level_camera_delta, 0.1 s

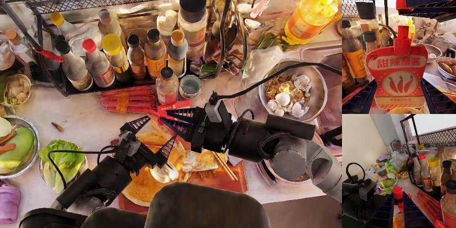R -14 788 172, -94 13 32, 35 36 87, 18. L -20 902 170, 67 18 72, 74 -9 -66, 80. Camera 1096, 0 98 22, 100 0 0

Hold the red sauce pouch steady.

R500503499500500500482 L500500500500500500460
